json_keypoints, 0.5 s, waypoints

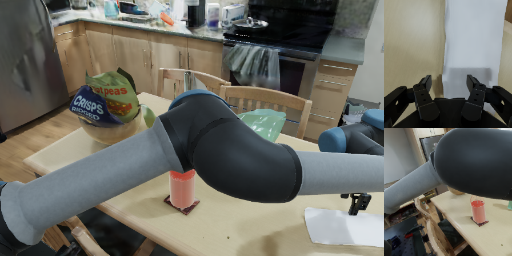R 755 -474 74, -3 -5 -100, -92 -39 4, 62. Camera 2 -348 719, 73 41 -54, 50 -87 1
{"arm": {"points": [758.8, -468.4, 194.0, 793.0, -458.2, 72.4, 717.6, -489.8, 76.0]}}

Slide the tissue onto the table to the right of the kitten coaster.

{"arm": {"points": [752.0, -456.1, 150.2, 788.0, -442.7, 29.4, 712.5, -474.3, 31.1]}}
